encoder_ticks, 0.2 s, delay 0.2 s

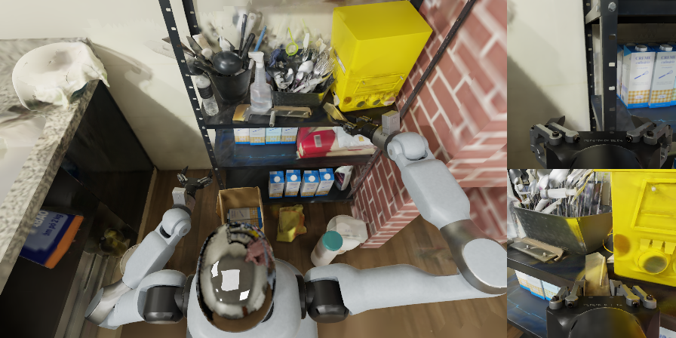R joints -76 -22 41 95 102 -21 -20, 614 -369 717, 81 40 -43, 45 -90 1, 38. L joints 66 -42 -18 -133 -57 31 -35, 536 208 524, 96 -14 -26, -15 -99 -1, 102. Camera -103 -37 1483, 54 1 -84, -1 -100 -2
1179,1795,2519,3124,3213,1806,1825,38,2800,1565,1845,539,1394,2404,1649,102

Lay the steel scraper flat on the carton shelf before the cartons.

1183,1798,2518,3124,3212,1808,1824,0,2800,1565,1845,539,1394,2404,1649,102
